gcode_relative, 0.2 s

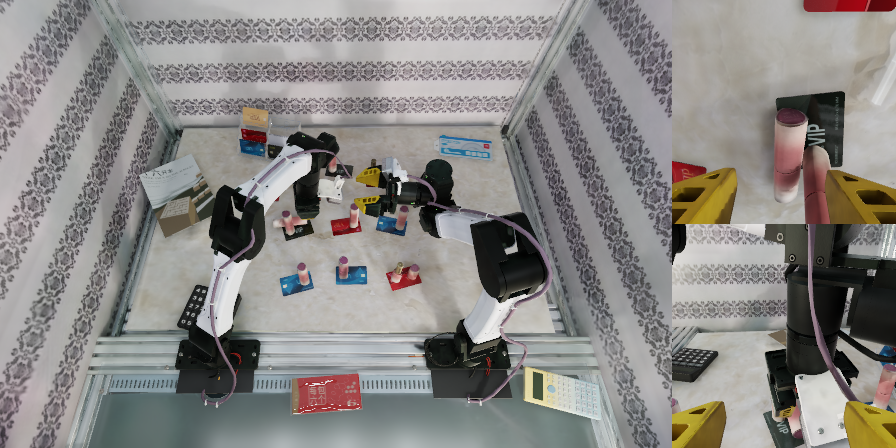R 339 -45 221, 9 100 0, 100 -9 0, 58. L 383 99 81, 1 13 -99, -99 -15 -3, 43. Camera -174 0 957, 50 1 -87, 0 -100 -2

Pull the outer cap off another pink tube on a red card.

T1 G91 G1 X0.0 Y0.0 Z0.0 A0.0 B0.0 C0.0 S58.0
T2 G91 G1 X0.3 Y-0.3 Z0.0 A0.0 B0.0 C0.0 S43.8
